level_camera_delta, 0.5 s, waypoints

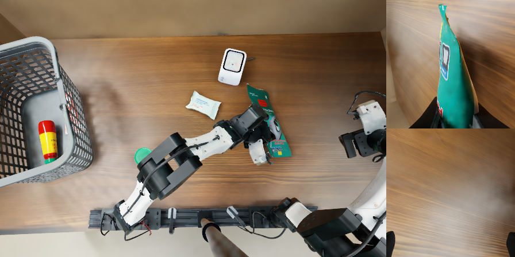R 487 678 205, 14 87 47, 90 -31 31, 103. L 273 836 234, 79 62 3, -61 78 -12, 20. Camera 912, 0 95 31, 100 0 0

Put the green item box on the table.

R500500500500500500501 L503504498498501499494
